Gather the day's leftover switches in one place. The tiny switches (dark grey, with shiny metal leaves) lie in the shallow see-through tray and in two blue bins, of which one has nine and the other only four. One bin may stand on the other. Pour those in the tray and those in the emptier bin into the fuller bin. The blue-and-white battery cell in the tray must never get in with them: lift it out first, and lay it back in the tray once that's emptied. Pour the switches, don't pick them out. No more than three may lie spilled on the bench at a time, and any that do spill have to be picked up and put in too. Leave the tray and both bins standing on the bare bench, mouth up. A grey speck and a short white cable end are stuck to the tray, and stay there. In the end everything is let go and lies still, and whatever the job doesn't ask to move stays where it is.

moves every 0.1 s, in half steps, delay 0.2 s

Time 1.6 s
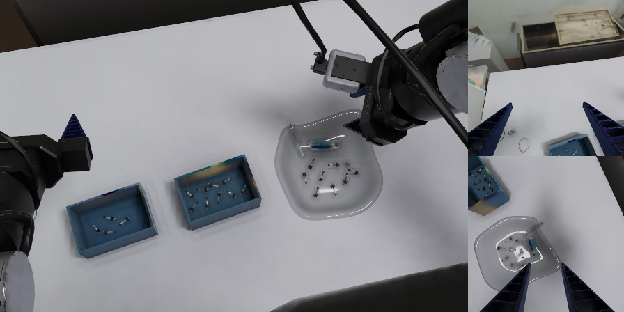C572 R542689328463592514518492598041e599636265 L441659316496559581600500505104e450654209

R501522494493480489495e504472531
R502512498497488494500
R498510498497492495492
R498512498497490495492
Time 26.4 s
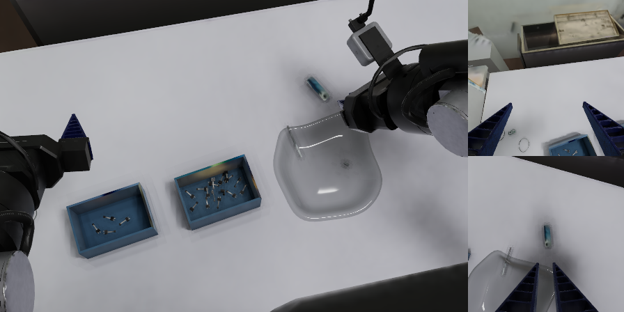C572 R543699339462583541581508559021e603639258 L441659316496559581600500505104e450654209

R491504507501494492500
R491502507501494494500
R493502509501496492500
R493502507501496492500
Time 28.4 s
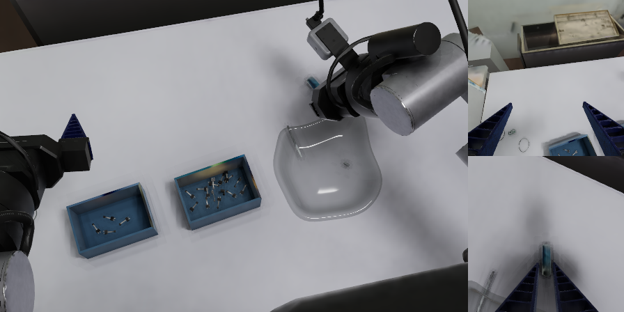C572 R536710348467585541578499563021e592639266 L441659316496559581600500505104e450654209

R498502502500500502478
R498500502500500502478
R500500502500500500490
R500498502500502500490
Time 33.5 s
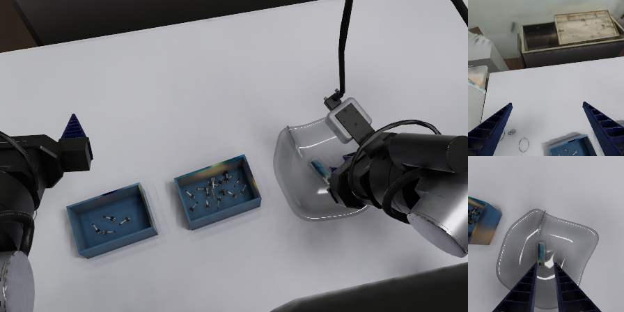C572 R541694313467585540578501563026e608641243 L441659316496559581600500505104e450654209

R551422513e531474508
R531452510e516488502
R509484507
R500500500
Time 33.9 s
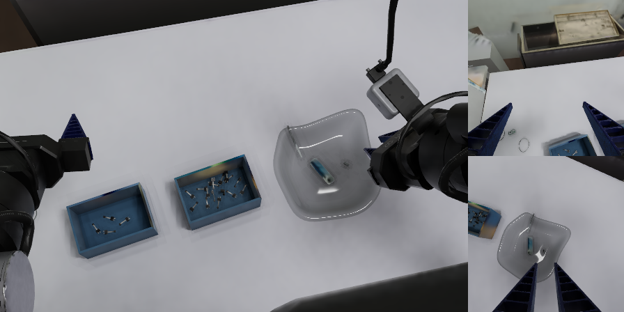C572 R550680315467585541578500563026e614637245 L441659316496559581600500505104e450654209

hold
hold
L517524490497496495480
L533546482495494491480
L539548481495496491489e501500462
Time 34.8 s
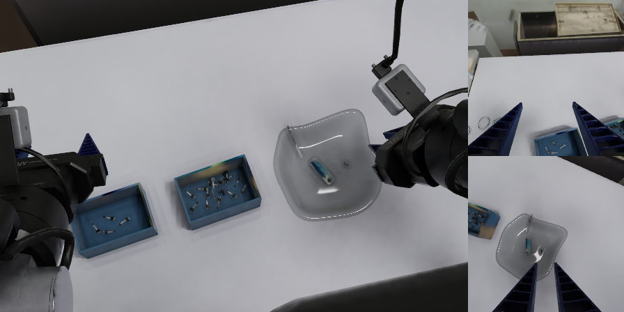C572 R550680315467585541578500563026e614636245 L450672311494563577599494513064e454654201

L543550478490490497484e497498479
L539544479490494501492
L541540481492492501488
L539542479490490501488e510500497
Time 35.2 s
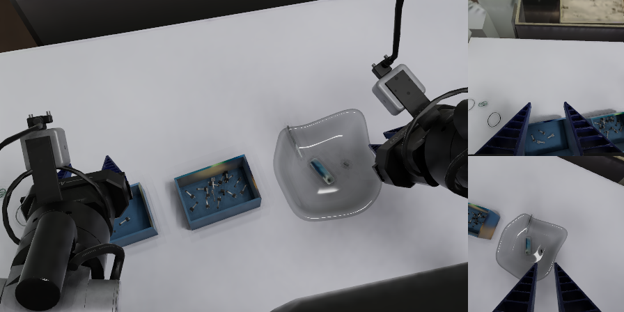C572 R550680315467585541578500563026e614636245 L457681307489568573598494520046e457654198

L541538481490492501494e493500505
L521520491495496503500
L521516493496496501489
L519518491494494503489e484500514
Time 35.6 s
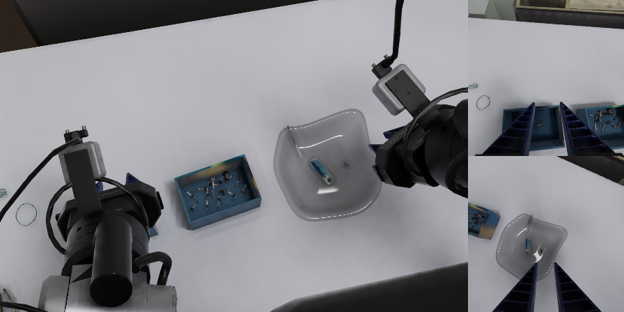C572 R550680315467585541578500563026e614636245 L462687305485571569597496526038e459654198

L522520489494496501494e471500518
L515514494497498504500
L513512494496498501500
L513510496e475498519
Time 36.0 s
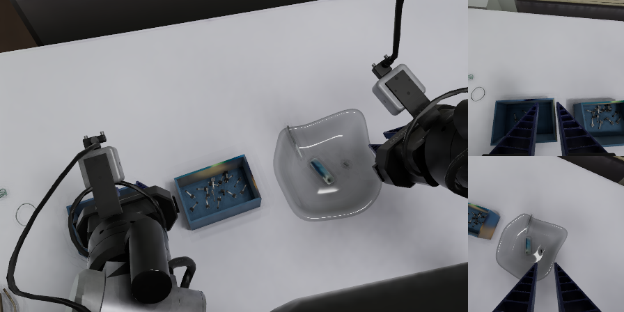C572 R550680315467585541578500563026e614636245 L465690303480573566595498530028e456654200

L508508497498498502500e463498523
L506508497
L511508495498498502500
L506508497e479498521
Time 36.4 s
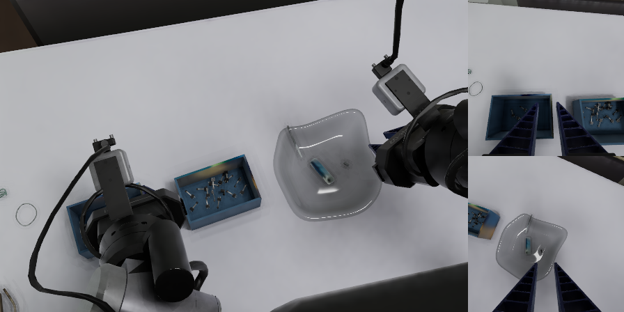C572 R550680315467585541578500563026e614636245 L468692302479574564595499531028e453654203

L506504499e473496521
hold
hold
hold
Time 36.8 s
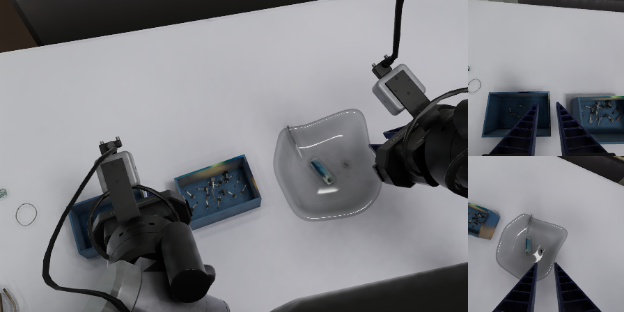C572 R550680315467585541578500563026e614636245 L468693301478574563595500532028e451654205

hold
L502522500
L504542503
L502548500
L500544498e476496511
L498532498e472494514
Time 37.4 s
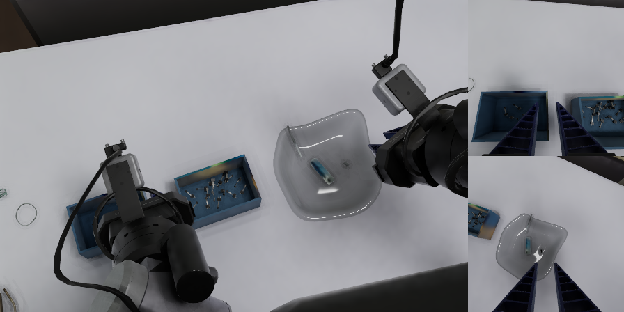C572 R550680315467585541578500563026e614636245 L469699302478574564595500532028e450654205

L500520502
L502512502
L500506502
L500502502500500500473e488498511
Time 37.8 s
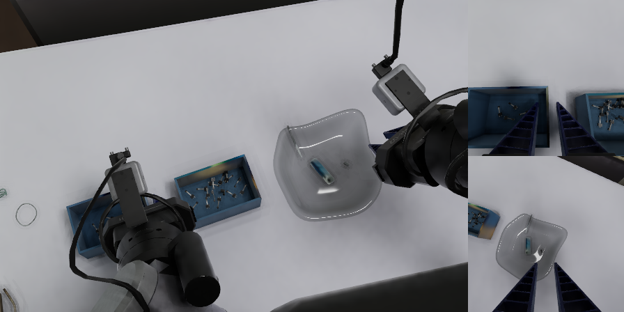C572 R550680315467585541578500563026e614636245 L469704302478574563595500533028e447653206

L500500502500500500473e488498511
L500500500500500502487
hold
hold
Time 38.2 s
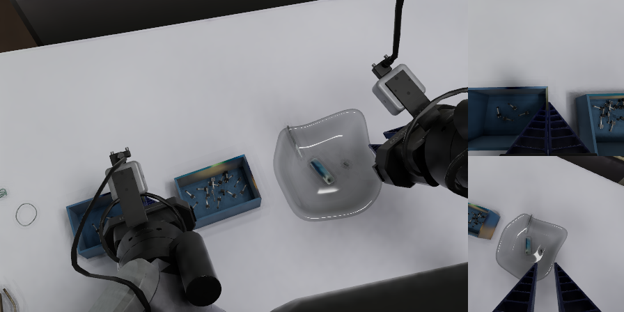C572 R550680315467585541578500563026e614636245 L469704302478574563595500533003e446653207

hold
L502470502501500494498
L506440503503500490498
L508436515511496479498
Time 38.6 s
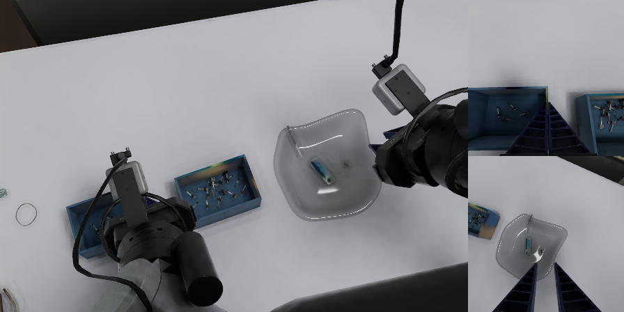C572 R550680315467585541578500563026e614636245 L470703301480576562595499532003e446653206

L514452518512494469498
L510464516515494468498
L512466518515494466498e477492477
L512468516513494465498e479492477
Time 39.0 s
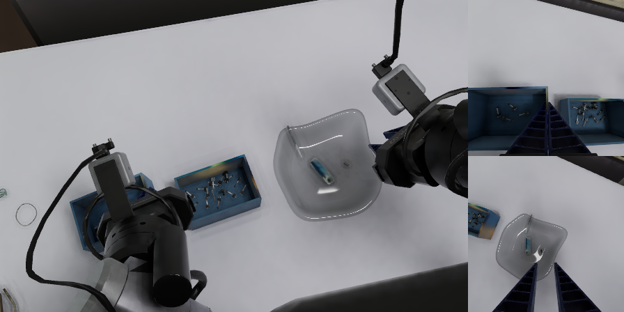C572 R550680315467585541578500563026e614636245 L473693304495573568590475534003e443652204

L512464518515494466498
L514468516515492466498
L512468516513492465498
L512468514509494465498
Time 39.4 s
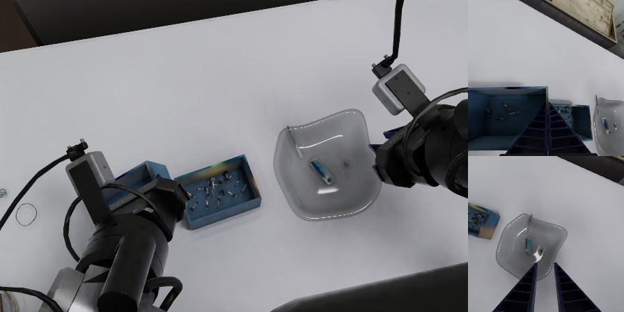C572 R550680315467585541578500563026e614636245 L477687307510566575578449535003e440650199

L510466516506496469498
L510466516502496470498
L510466514498498469498
L510462514492500473498
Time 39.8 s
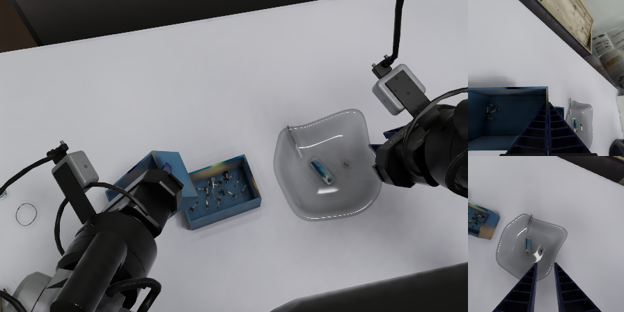C572 R550680315467585541578500563026e614636245 L480681309523561576562431536003e437649199

L508462515487500474498
L510462516483502475498
L509466511477504477498
L508466513475504478498
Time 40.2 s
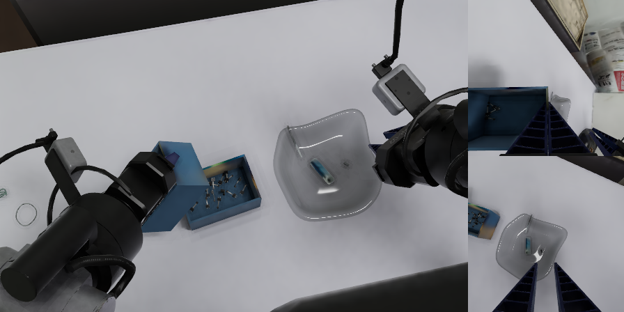C572 R550680315467585541578500563026e614636245 L483676310535564569550425544003e434648205

L510468516475502478498
L518474519477500479498e510496562
L525482524477496479498
L539490528477492477498
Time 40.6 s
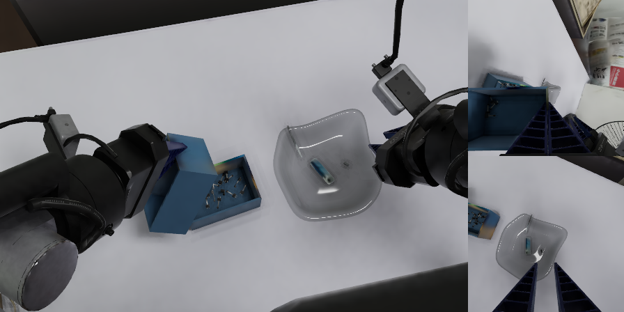C572 R550680315467585541578500563026e614636245 L487670313549569553537429560003e433646219

L542498530477490479498
L550508531476486481498
L550510531482486483498
L541508522487490488498
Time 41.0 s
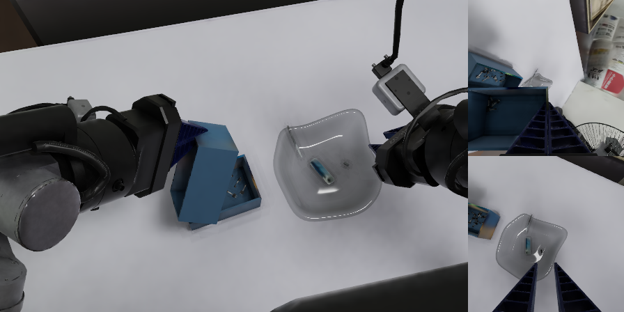C572 R550680315467585541578500563026e614636245 L496671319555570546520436574003e439646228

L530508518489490490498
L528506518491492491498e502494516
L524506515495494493498e494492515
L518504513496494497498
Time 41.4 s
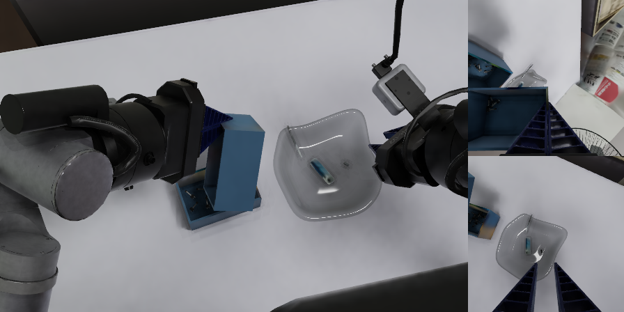C572 R550680315467585541578500563026e614636245 L502673322557569544511441580003e443647233

L515504508496494497498
L515500508499496496498
L513500508497498495498e488492511
L513500508497498495498e484488512
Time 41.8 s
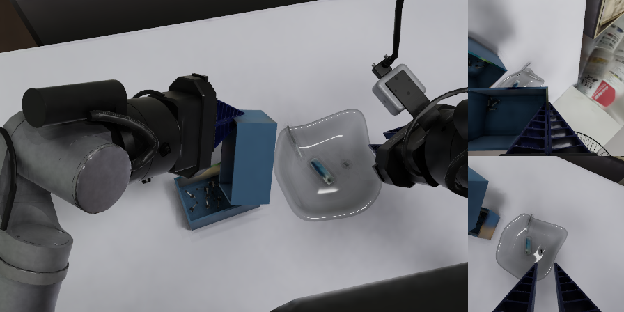C572 R550680315467585541578500563026e614636245 L505675324556570544507443581003e443646235

L509500509498496498498
L511500508
L509496505
L506496503
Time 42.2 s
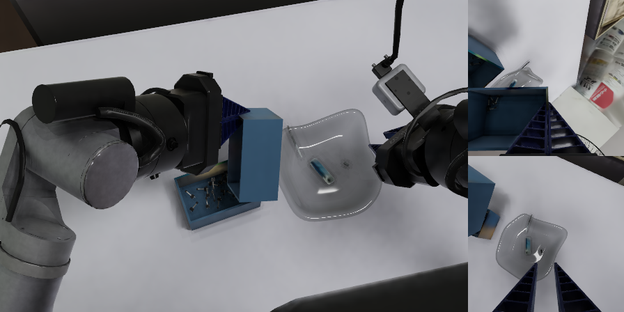C572 R550680315467585541578500563026e614636245 L507676325557570544505444583003e442645236

L504496503
L504496503
L504496503
L502494502
L502496502
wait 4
L488500500502492488498
L476502501504486474498
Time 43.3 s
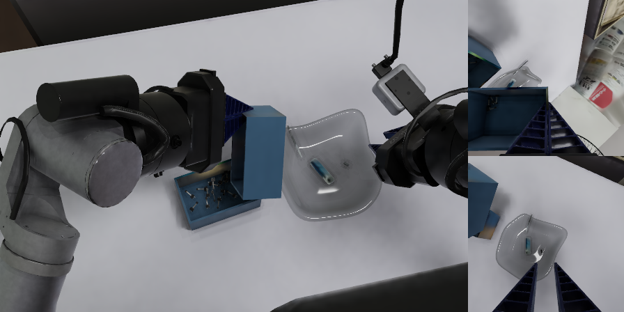C572 R550680315467585541578500563026e614636245 L507675325557569544504444583003e443645234

L464510499504482472498
L460510499504482472498
L464508495504482472498e486512444
L464508497506482473498e487510446
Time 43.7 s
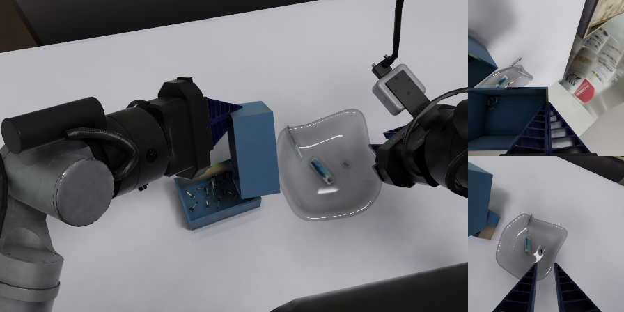C572 R550680315467585541578500563026e614636245 L502675325565553554481442579003e442649224

L463510491507484475498
L461510491506482473498
L465506491508482473498
L465508489508482473498
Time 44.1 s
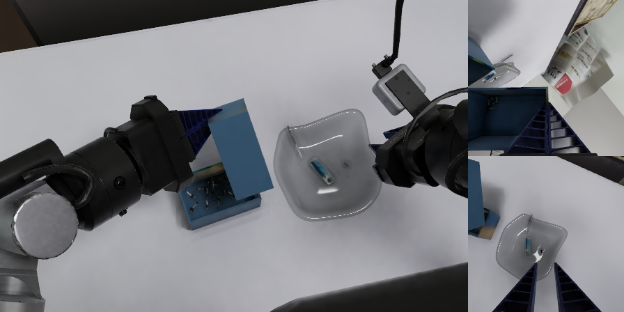C572 R550680315467585541578500563026e614636245 L496675324568537564463443573003e442651215

L469510488507484475498e510504459
L473510488507486481498e502502468
L480512487504490486498
L489508492501494492498
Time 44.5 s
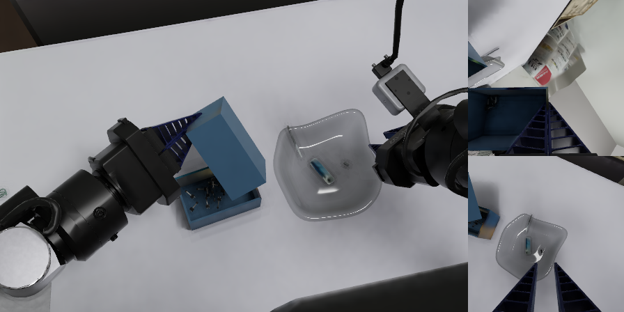C572 R550680315467585541578500563026e614636245 L490675323565520573445446564003e446653207

L491506495503496492498
L491504493505494491498e497500490
L489508490501494490498e494498487
L489510490501496492498
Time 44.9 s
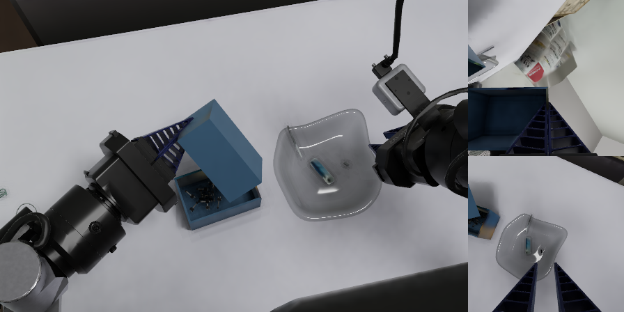C572 R550680315467585541578500563026e614636245 L488675322562512577437449559003e448653205

L491506491503494490498
L491504493503496492498
L497504495e488498496
Le484496498
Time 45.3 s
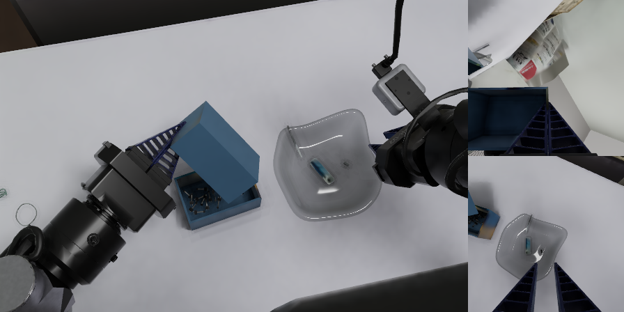C572 R550680315467585541578500563026e614636245 L486677320560508580432452556003e449653203

L503504496
L503502496
hold
hold
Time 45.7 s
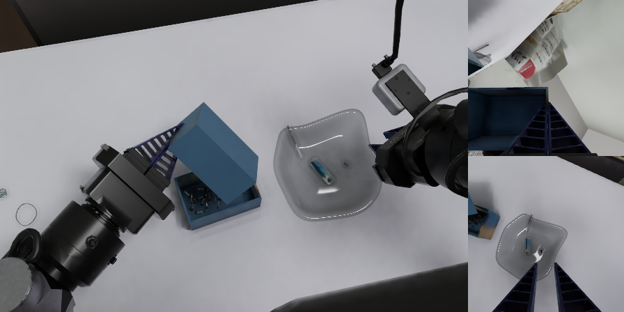C572 R550680315467585541578500563026e614636245 L486677320560507580432452556003e447653203

hold
L519492507500506516498
L539486513502514531498
L550470519506518533498
L548474519504518533498
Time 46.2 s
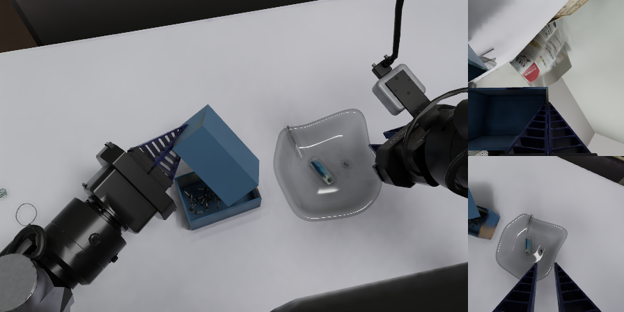C572 R550680315467585541578500563026e614636245 L489676322563515577441445559003e443652205

L548472519504518533498
L548472521504518533498
L548472519506518533498
L546472518505518535498
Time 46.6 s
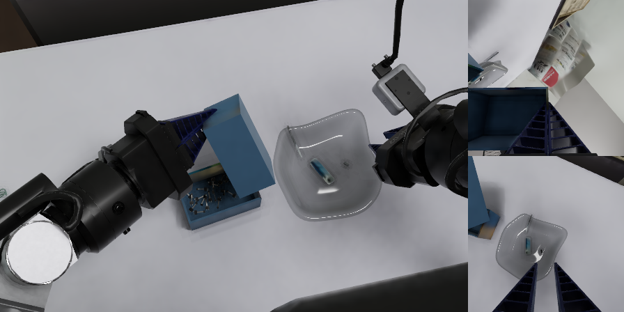C572 R550680315467585541578500563026e614636245 L498673325566531568464433565003e434648214

L540474516503518535498
L534474515504516533498
L525482507502514533498
L518484502501512535498
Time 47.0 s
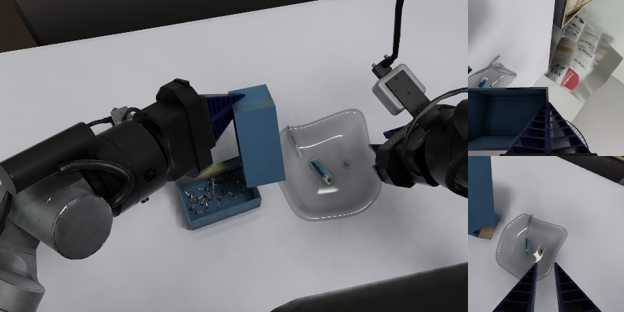C572 R550680315467585541578500563026e614636245 L506669328564547561491426567003e431643227

L506488497501510535498
L501490494501510535498
L489496488501508536498
L484498486501506536498
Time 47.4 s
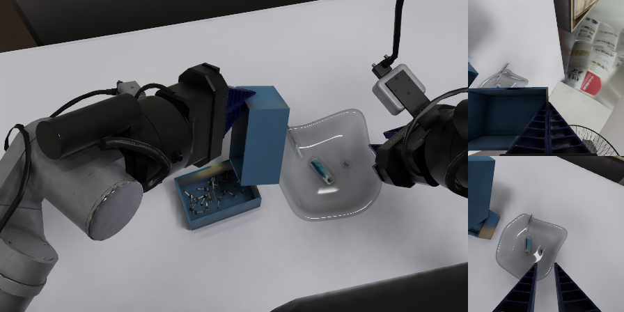C572 R550680315467585541578500563026e614636245 L507668327552565555518429568003e431638237

L475502478501504536498
L467504473501502536498
L462508471499502536498
L460510470499502536498
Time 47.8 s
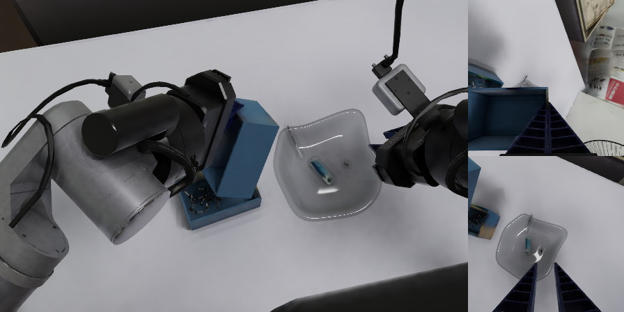C572 R550680315467585541578500563026e614636245 L501670322533578553538438568003e430634243

L457510472501500536498
L460510470499500536498
L460510468499502538498
L460510470501502536498
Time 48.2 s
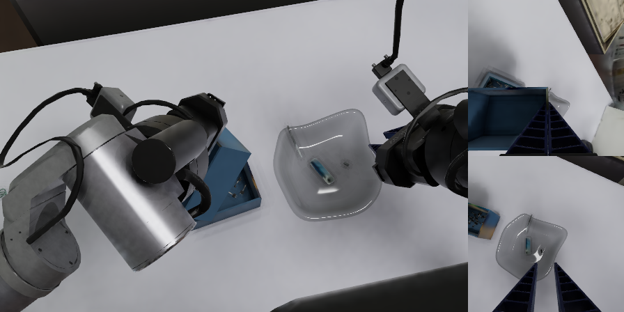C572 R550680315467585541578500563026e614636245 L491673315510585551554452569003e430632246

L463514473501506535498
L463518475499508534498
L463524479502512533498e490478515
L466528481504516531498e484476512
